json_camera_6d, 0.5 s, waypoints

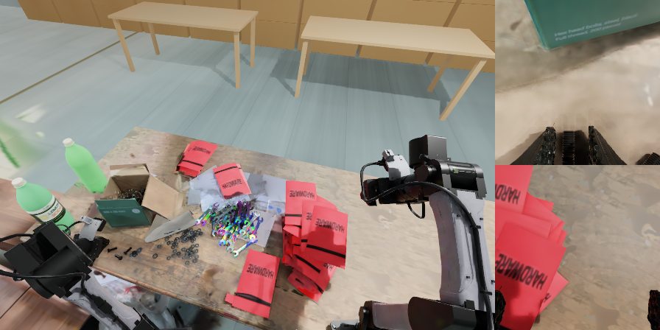R 374 85 679, -4 25 97, 100 -3 5, 94. L -543 291 907, 15 15 98, 97 15 -17, 24. Camera 867, 0 -70 -71
{"right": {"position": [0.374, 0.085, 0.679], "rotation": [-0.046, -0.967, 0.252, 0.998, -0.033, 0.052], "gripper": 0.094}, "left": {"position": [-0.543, 0.291, 0.907], "rotation": [0.174, -0.977, 0.120, 0.974, 0.153, -0.169], "gripper": 0.024}}

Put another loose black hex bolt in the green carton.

{"right": {"position": [0.374, 0.085, 0.679], "rotation": [-0.046, -0.967, 0.252, 0.998, -0.034, 0.053], "gripper": 0.094}, "left": {"position": [-0.547, 0.292, 0.910], "rotation": [0.163, -0.978, 0.132, 0.978, 0.142, -0.154], "gripper": 0.025}}
